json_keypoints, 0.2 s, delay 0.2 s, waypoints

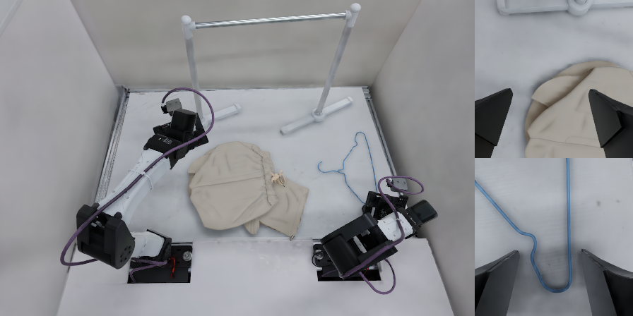R 152 -440 22, 71 -11 -70, -15 -99 0, 72. L 343 221 190, 73 15 -66, 31 -94 13, 87. Camera -161 47 956, 49 0 -87, -1 -100 -1
{"right": {"points": [66.4, -426.8, 105.3, 158.6, -394.5, 22.0, 144.7, -484.9, 21.8]}, "left": {"points": [255.3, 203.3, 269.4, 359.9, 170.3, 196.9, 326.9, 271.5, 182.8]}}

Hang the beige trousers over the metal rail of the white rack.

{"right": {"points": [66.9, -425.3, 104.9, 160.0, -392.1, 22.9, 146.6, -482.7, 22.1]}, "left": {"points": [255.3, 203.3, 269.5, 360.0, 170.4, 197.1, 327.0, 271.6, 182.9]}}
